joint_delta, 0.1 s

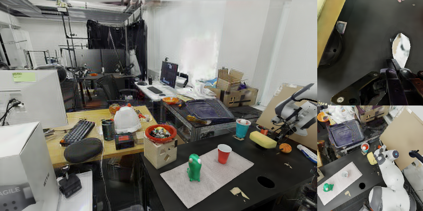R joints -61 81 5 -65 34 157 89, 426 -605 15, 37 -4 -93, -2 -100 4, 0. Camera 245 601 618, 72 -61 -35, -64 -77 1

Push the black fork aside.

R497508491525493480507499
